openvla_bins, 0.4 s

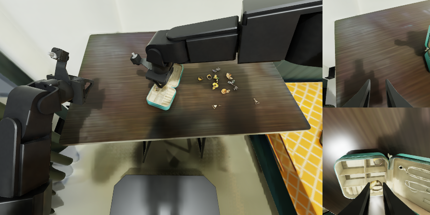R 0 -90 539, 2 43 90, 41 -82 39, 19. L -238 -81 462, 22 -40 89, 96 24 -13, 24. Base. Camera 486, 0 -50 -86

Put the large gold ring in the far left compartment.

118 130 136 128 127 126 22 128 128 128 128 128 128 62 128 128 128
